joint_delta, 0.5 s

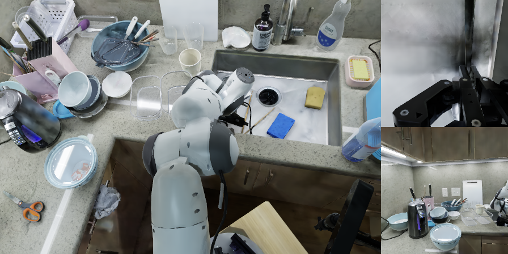R joints -29 64 -16 -81 50 135 -29, 544 -425 -136, 20 22 -95, 67 68 30, 8. Camera 50 -117 964, 42 -15 -89, -53 -84 -11

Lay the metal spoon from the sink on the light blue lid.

R501472490489493484504492
